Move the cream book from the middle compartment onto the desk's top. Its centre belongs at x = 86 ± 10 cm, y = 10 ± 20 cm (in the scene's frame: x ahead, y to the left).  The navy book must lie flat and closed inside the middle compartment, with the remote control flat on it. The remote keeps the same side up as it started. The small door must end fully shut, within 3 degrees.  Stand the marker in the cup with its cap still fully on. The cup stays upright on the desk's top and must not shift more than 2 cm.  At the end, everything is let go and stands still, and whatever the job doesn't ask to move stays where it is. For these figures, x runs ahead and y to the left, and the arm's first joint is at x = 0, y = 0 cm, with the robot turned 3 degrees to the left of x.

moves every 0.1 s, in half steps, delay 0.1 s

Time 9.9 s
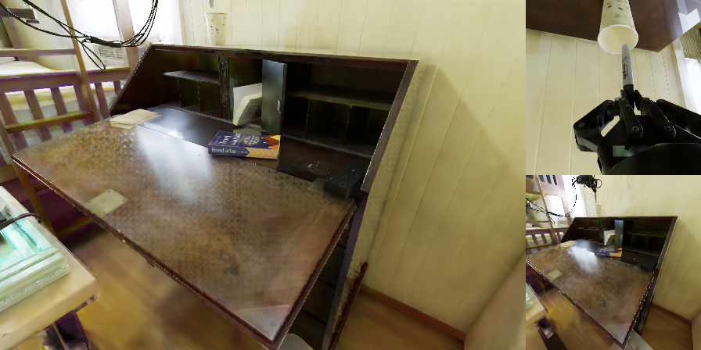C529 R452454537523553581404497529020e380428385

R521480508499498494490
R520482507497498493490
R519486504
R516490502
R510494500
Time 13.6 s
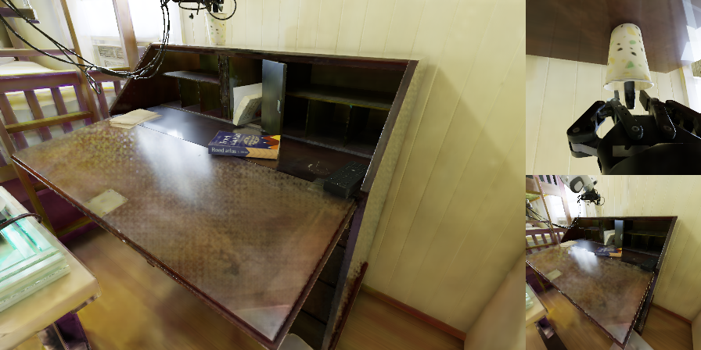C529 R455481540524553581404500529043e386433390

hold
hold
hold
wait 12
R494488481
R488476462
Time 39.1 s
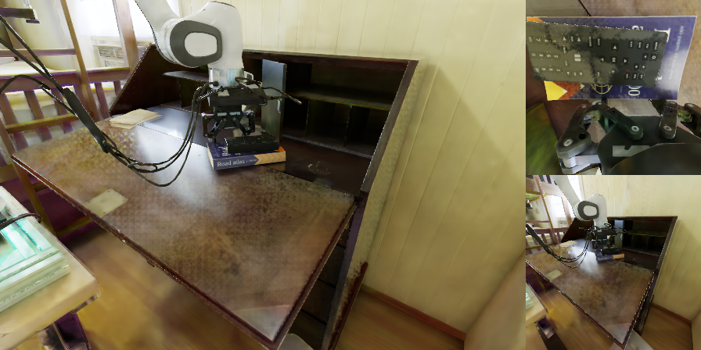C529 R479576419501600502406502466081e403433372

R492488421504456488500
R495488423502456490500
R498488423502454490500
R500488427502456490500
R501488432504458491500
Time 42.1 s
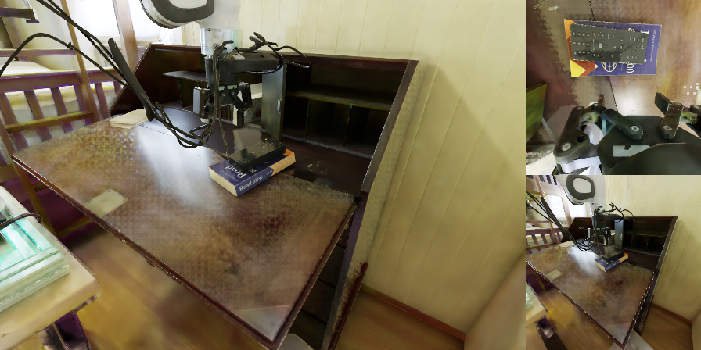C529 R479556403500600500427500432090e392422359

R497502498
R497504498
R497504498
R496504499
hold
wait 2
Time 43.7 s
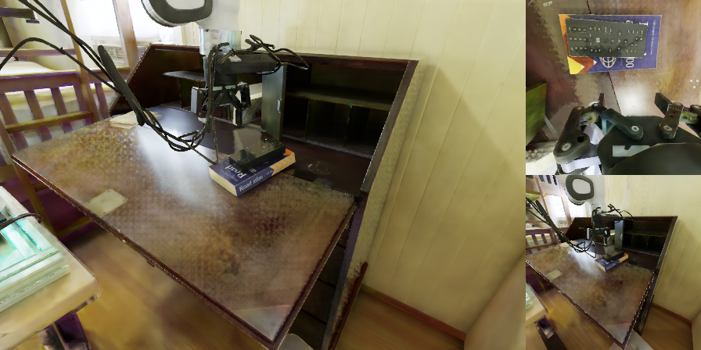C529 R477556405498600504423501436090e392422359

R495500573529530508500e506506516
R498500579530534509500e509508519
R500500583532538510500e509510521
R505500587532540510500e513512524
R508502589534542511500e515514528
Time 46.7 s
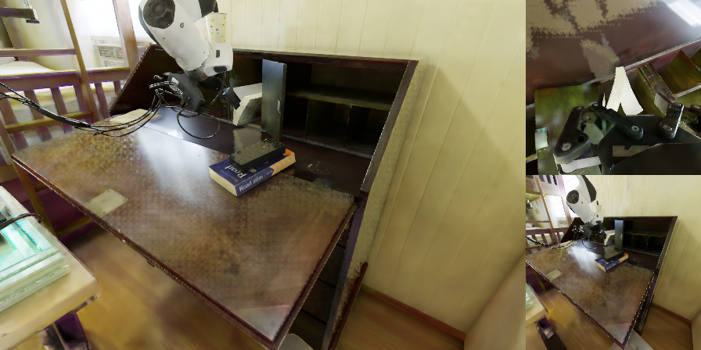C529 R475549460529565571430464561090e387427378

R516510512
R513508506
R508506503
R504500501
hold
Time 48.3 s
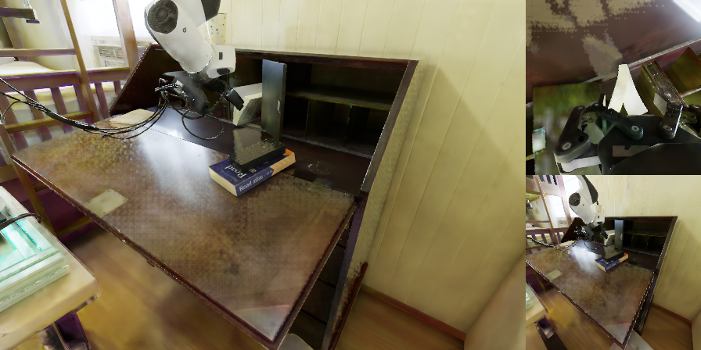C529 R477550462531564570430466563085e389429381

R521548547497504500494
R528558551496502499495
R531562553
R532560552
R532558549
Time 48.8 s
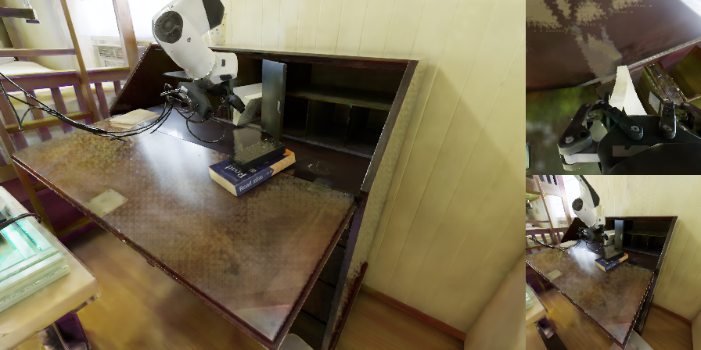C529 R479556468533564570431466564074e391433387

R529550542
R524542536
R519532525
R515522518
R511516512
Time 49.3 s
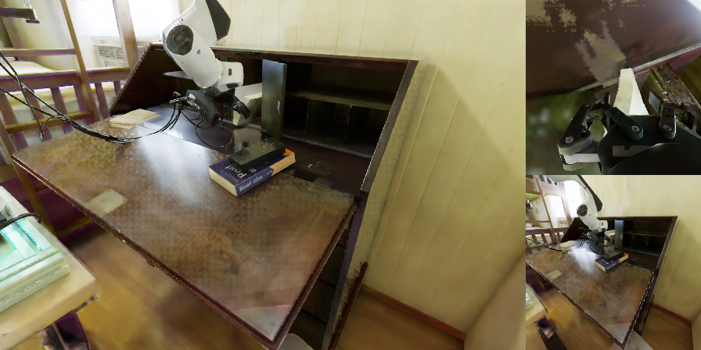C529 R482561474533564569430467564074e394439392

R508514510
R506514509500502503460
R504514508500502503460
R503514507500502503460
R504510505500502503460
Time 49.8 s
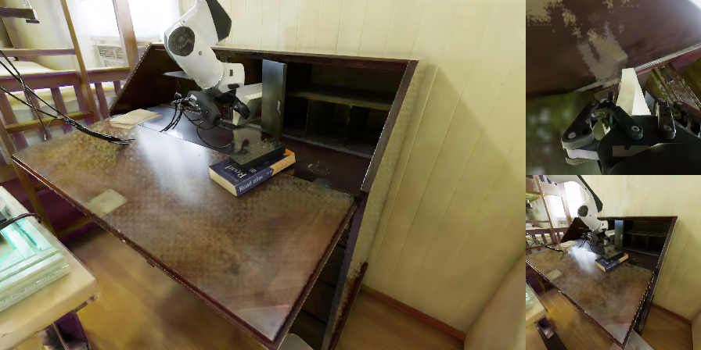C529 R483562475533565569430468564057e394441393

R504506505500502503460
R503500502502502501460
R503498500502502501468
R503500495502502501474
R503500495500500500475
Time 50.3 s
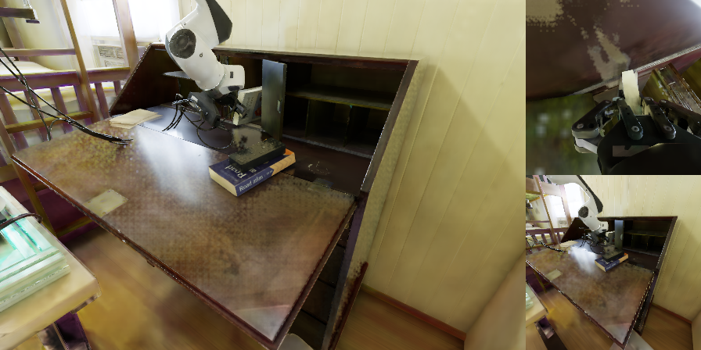C529 R483563476533565569431467564026e395442394

R502500497500500500475
R502500497
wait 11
R489490495
R478480489
R459470481502496501490
R441460473502494504490
R414452462507492507490
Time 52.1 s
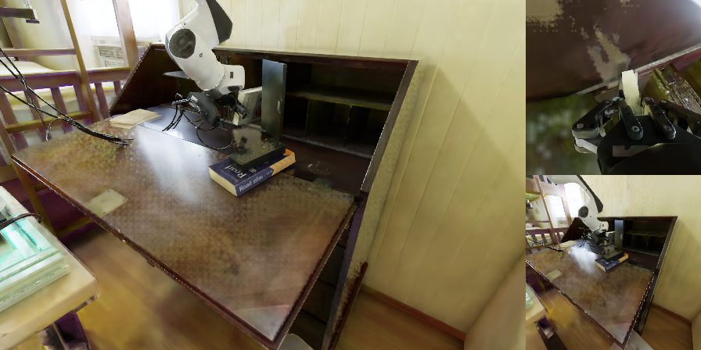C529 R483563474533565568432466565026e394441393

R395442458510490510490
R385432458519486518490
R385424458527484524490
R392416456538482539490
R401412450548482551490
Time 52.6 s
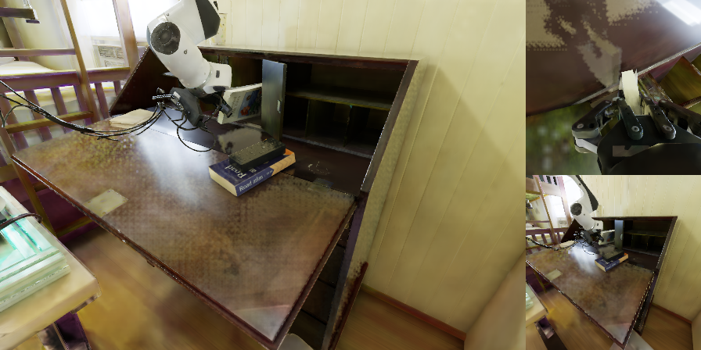C529 R469559467524564573433456560026e391432385

R403404437551486556490
R402398424552490558490
R396388412550494557490
R390380406549498556490
R400364420545500551490
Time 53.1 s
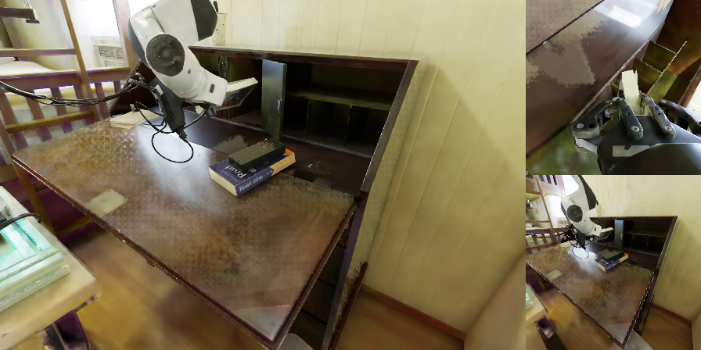C529 R456549454500544590453421539026e390425370

R410350437543502547490
R430322468542502544490
R444300490542504542490
R454294502540504538490
R459296506538504536490
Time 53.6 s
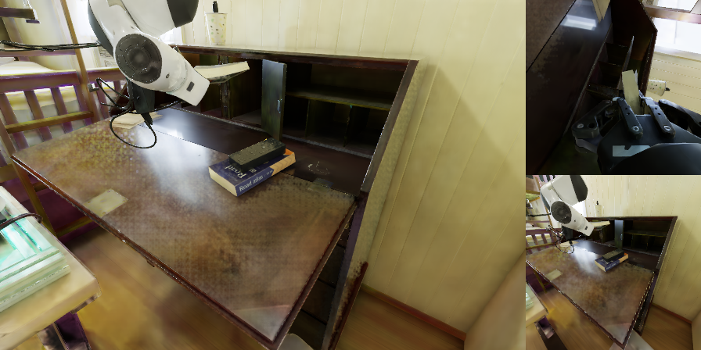C529 R446527445494521598481404520026e383418357

R470322518533502530490
R481346531530502526490
R502386563523502519490
R519418594520502514490
R537446629514500508490
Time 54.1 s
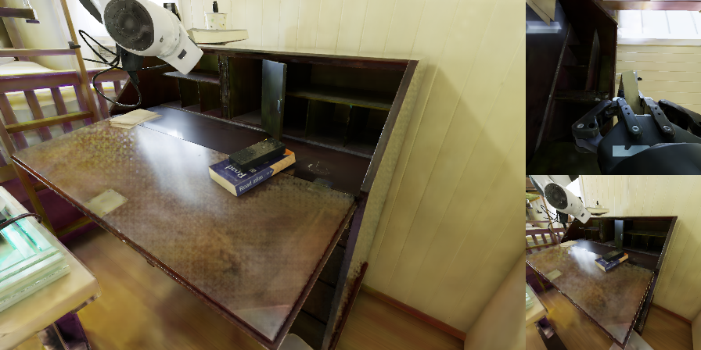C529 R445503450494506600498400506026e373415349

R553470650511500505490
R564488655505500503490
R569496656
R564496638
R559492622
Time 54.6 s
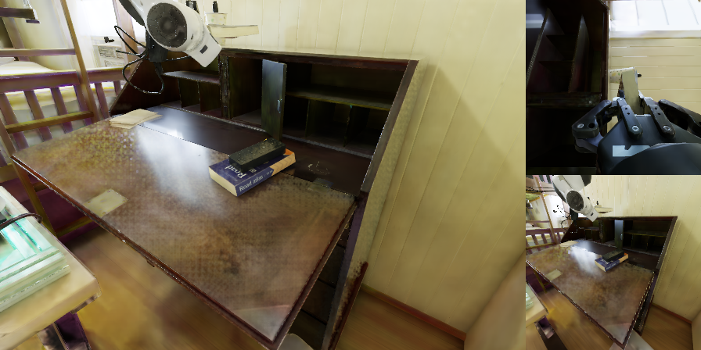C529 R453500472494503600501400503026e381418360

R545486593
R534482570506500502490
R521478547507502500490
R514474532507502500490
R507472522507502500490
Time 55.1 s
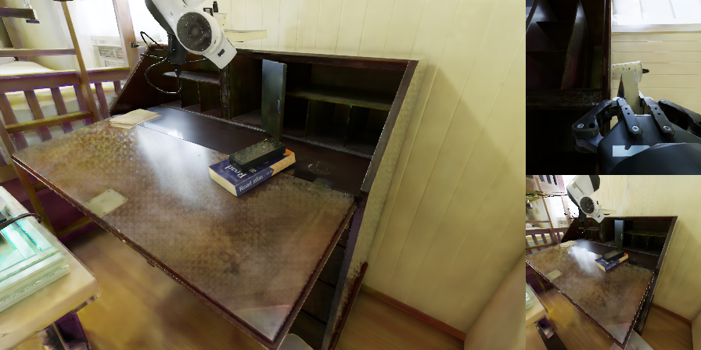C529 R460503485493503600501400503026e388423370

R503468520507502500490
R500468517506502502490
R500468517506502502490
R497474515
R496482509
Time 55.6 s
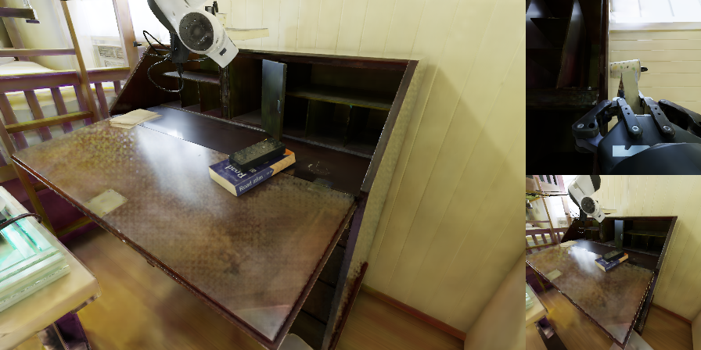C529 R461501486494501600501400501026e388424370

R498488503
R498494499
R498496496
R498498496
R498498496
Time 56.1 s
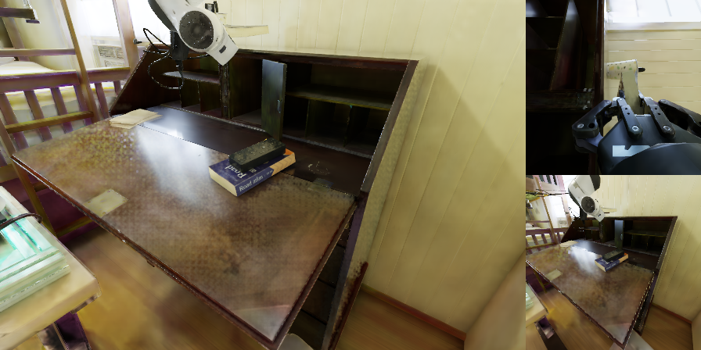C529 R461499488494500600502400500026e388424371

R498500496
R498502496
R498502496
R498502496
R497502498
R497502498
hold
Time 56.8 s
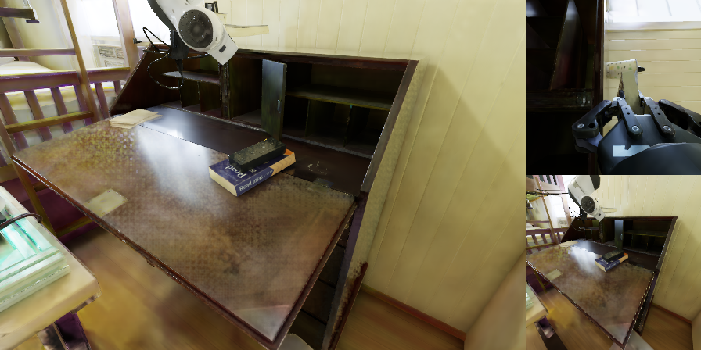C529 R461499487494500600502400500026e388424370

hold
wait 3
R502512501
R502526504
R504538505
R507548507
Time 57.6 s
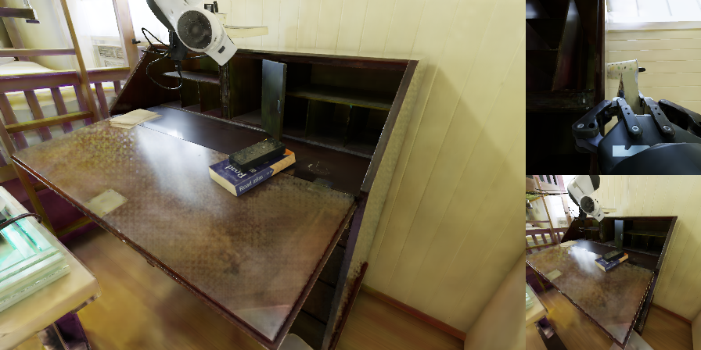C529 R460500487494501600502400501026e388424370

R508550510
R509546511502500494490
R509532511505498493490
R508518510505498493490
R508516510503498495490
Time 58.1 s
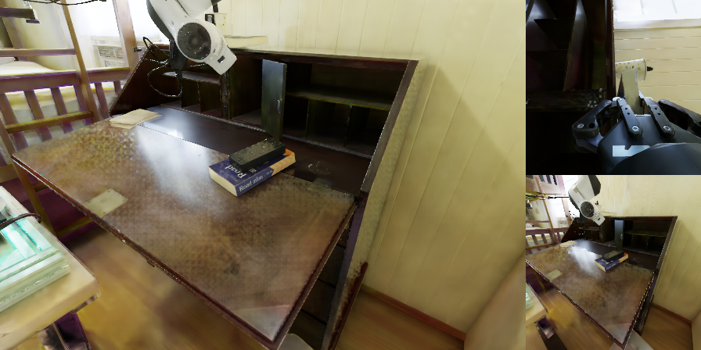C529 R460506487495502600503400502026e389425372

R508514510503498495490
R508514510503498495533
R508514510503498495533
R508514510503498495533
R510512507501498498524
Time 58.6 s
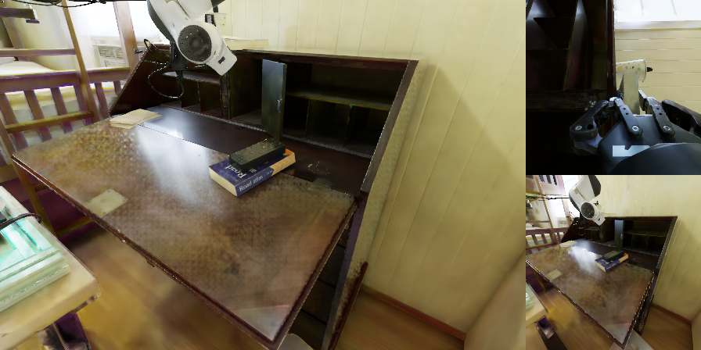C529 R460506488495501600502400501039e390426373

R509510480500500500515
R509508453500500500505
R505506423
R497506403
R479506405496496499472
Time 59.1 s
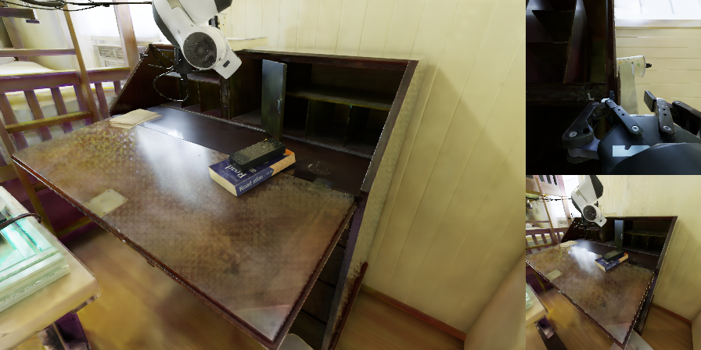C529 R464507484496498600501400498058e392427373

R461498414494496501472
R449492437494496501460
R443488453494496501460
R456490476494494501465
R471494492496494499474
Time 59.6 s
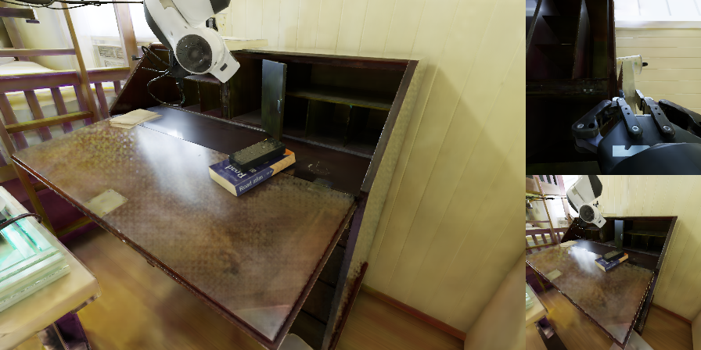C529 R464507474496498600501400498026e391425369

R486494510496496499475
R497494522496496499475
R507494539496496499490
R518496551494496501490
R527500558494498501490
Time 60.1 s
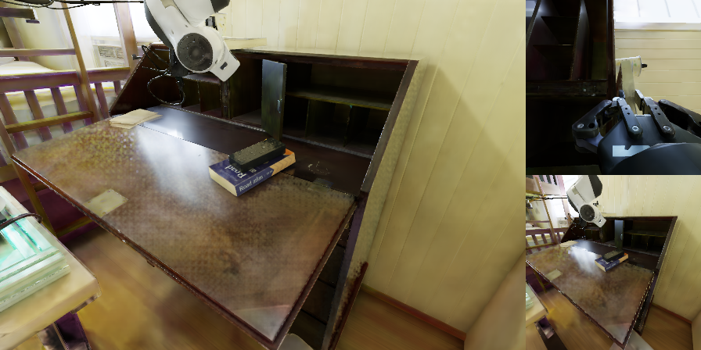C529 R464507476495498600500400498026e391425370

R534500563495498504490
R533500557494500505490
R530502548494500505490
R520502534495502507490
R513500519494502508490
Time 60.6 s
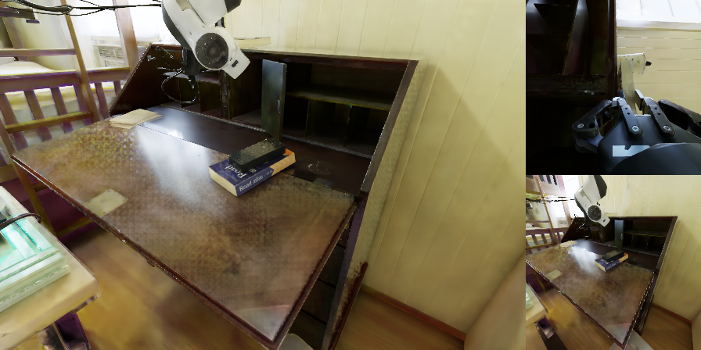C529 R468507485493498600498400498025e395429375

R508500510494502508490
R504498508493502507490
R502498504493502507490
R502498504493502507490
R500498503494502505490
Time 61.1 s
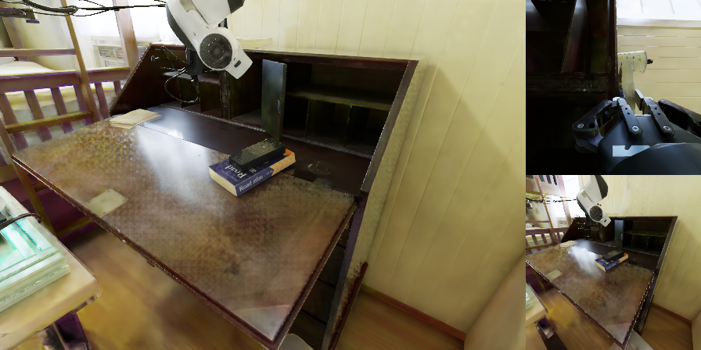C529 R470507487493499600499400498025e396430376

hold
R497500498
R496502495
R495504494
R496504492
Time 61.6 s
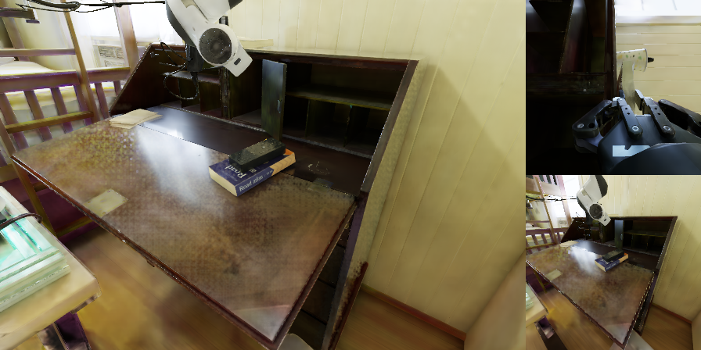C529 R470506488494500600501400500025e395430376

R496506492
R496506492
R496504492
R495504494
R495504494
R496504495
R497506498
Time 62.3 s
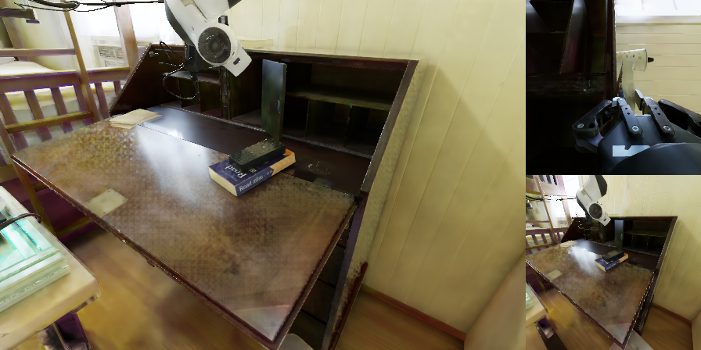C529 R470506488494500600501400500025e395429376

R498506499
R498504499
R498504499
R498504499
R492502490
R487502481
R485506480
R487510481
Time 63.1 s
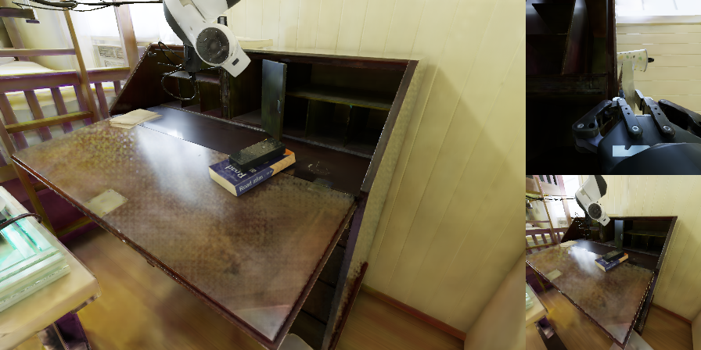C529 R469507486495501600502400501025e394429375

R489508488
R491508491
R492508494502498497525
R493506495502498497525
R493506495502498497525
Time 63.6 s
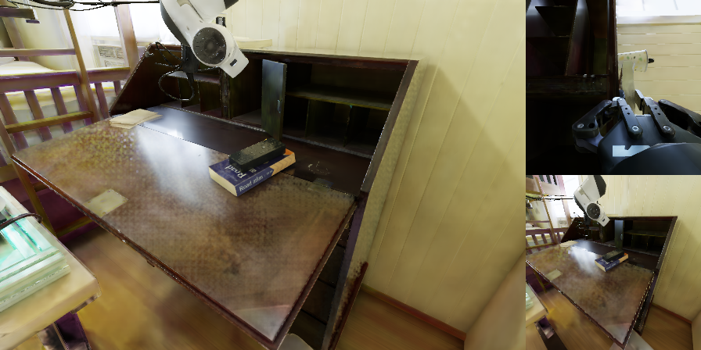C529 R468508485495502600502400502029e394428374

R497496500505498496518
R501486506505498496508
R504484508505498496500
R505486506
R508488506
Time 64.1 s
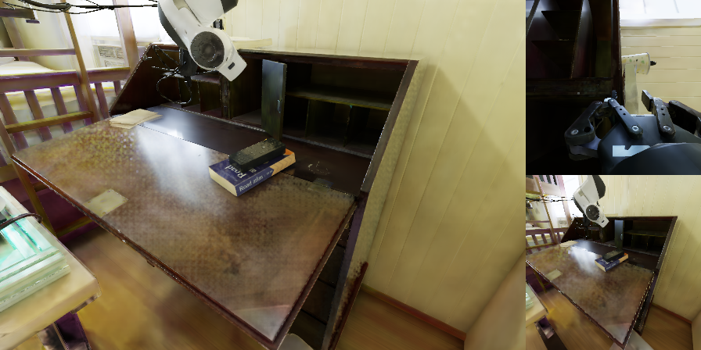C529 R467509484494502600501400502051e394428374

R509492504
R508496503
R503500502
hold
R500504503
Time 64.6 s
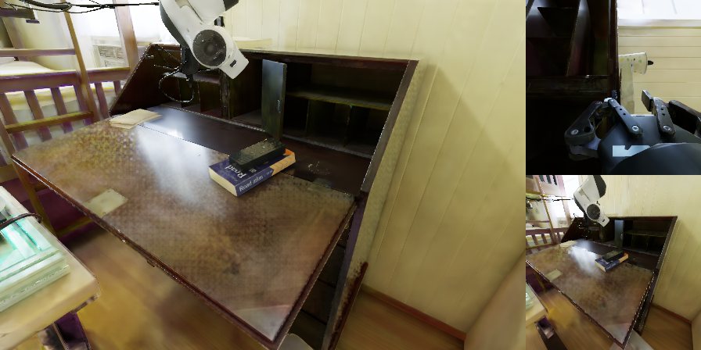C529 R468508484494501600500400501051e394428374

R500504503
R500504503
R500504503
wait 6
R503498475
R503498451
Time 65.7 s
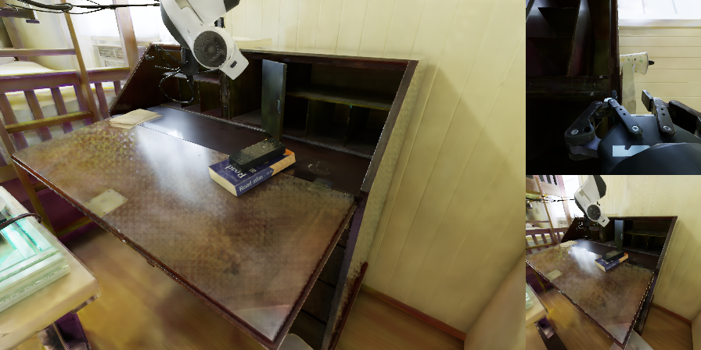C529 R468508484494501600500400501051e394428374

R503508412499504502500
R499516380496508502500
R493536346492520504500
R485548326489530502500
R477560313486536502500
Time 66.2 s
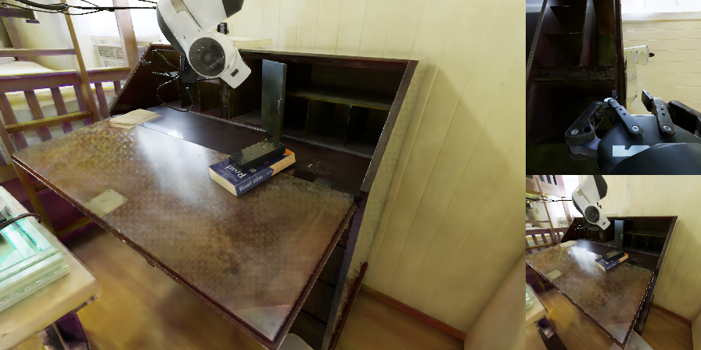C529 R473513468500503600503400503051e395427369

R474566308483540503500
R476568307482542502500
R480570310480544503500
R481568311482544505500
R485570313482544505500
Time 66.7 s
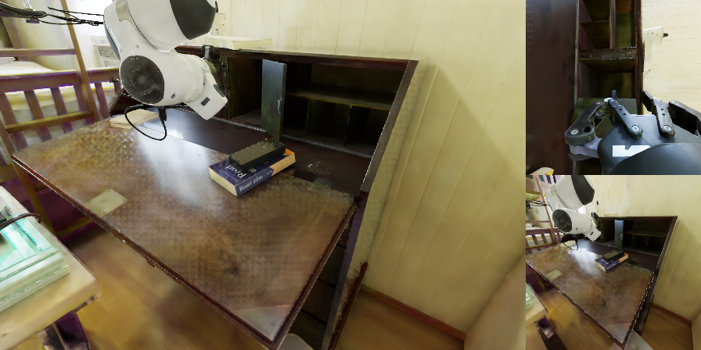C529 R472528434522513597508401512051e391422359

R487572313482542505500
R489574314481542506500
R490574317483540507500
R488576318481538509500
R489576331483534510500
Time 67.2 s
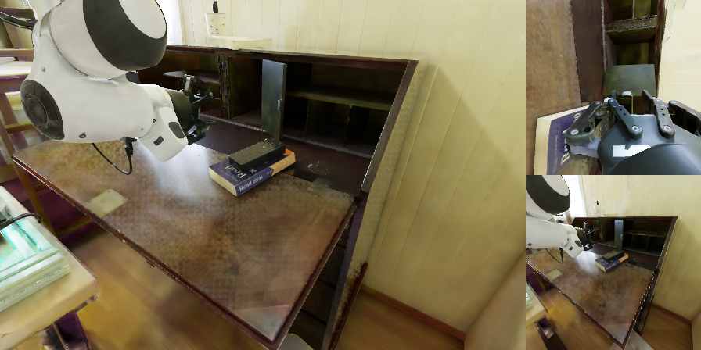C529 R473543399545524586517403519051e391421351

R487578344483530510500
R492584382484522508500
R497590414488516506500
R503594458492508504500
R514598488494504501500
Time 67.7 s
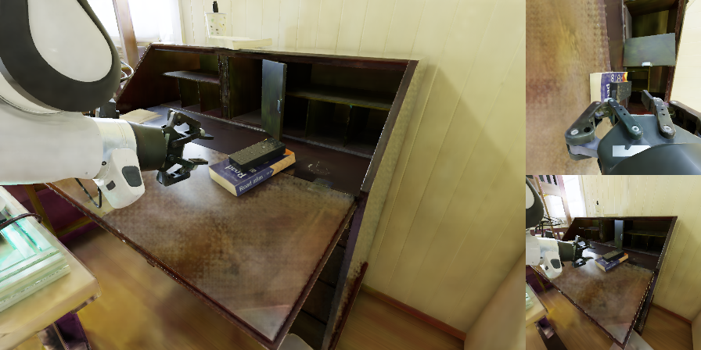C529 R473556374557533575526406522051e398424349

R519584501496502499500
R517572507
R513546502
R511526495495504497500
R509510491495504497500
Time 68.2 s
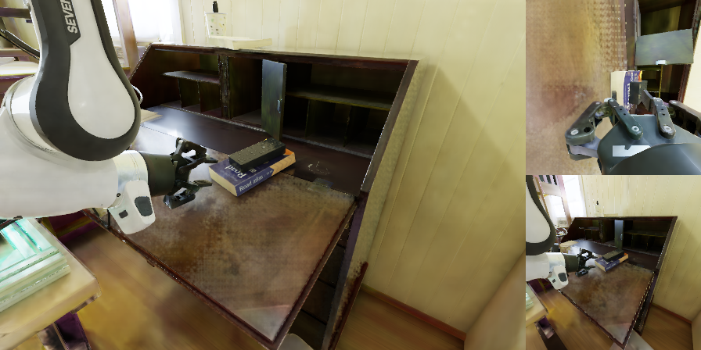C529 R475569375556535575528407522051e410433355

R507502490496504495500
R506498492496504495500
R503500492496504495500
R502500494
R498500496
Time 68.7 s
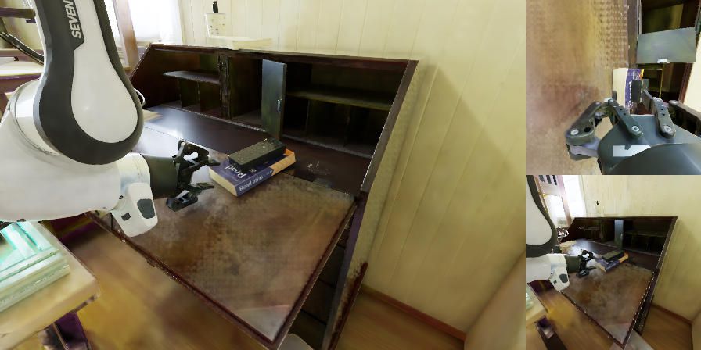C529 R476569374557535574526406523051e411434355

R497500498
R496500499
R496500499
R496500499
hold
